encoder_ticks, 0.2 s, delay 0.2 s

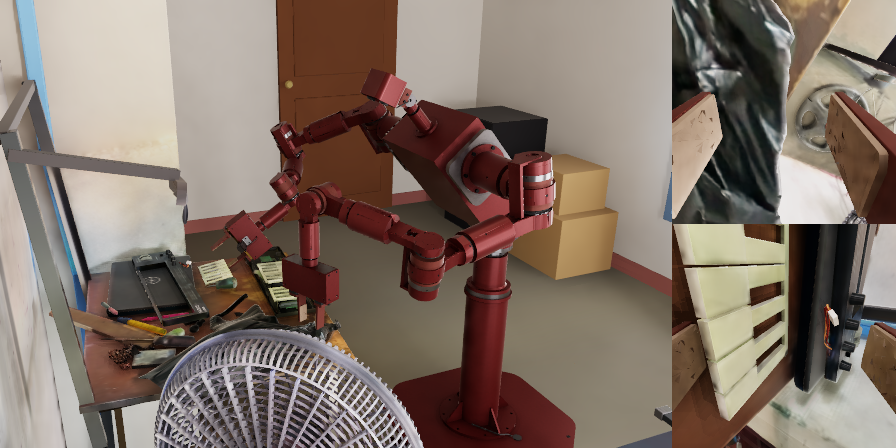R joints 7 49 8 -104 7 68 -6, 745 -358 51, 82 -6 -56, 56 -4 83, 73. L joints -32 79 -14 -70 -78 100 99, 687 251 116, -1 0 -100, -41 91 1, 48. Base. Head 0 63. Camera 1200 1590 876, -37 -86 -34, -92 40 0
2132,2608,2134,862,2124,2817,1978,73,1682,2943,1885,1249,1156,3182,3170,48,0,0,2048,2048,2764

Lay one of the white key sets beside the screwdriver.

2128,2609,2133,862,2117,2817,1982,74,1682,2943,1885,1249,1156,3182,3170,48,0,0,2048,2048,2765
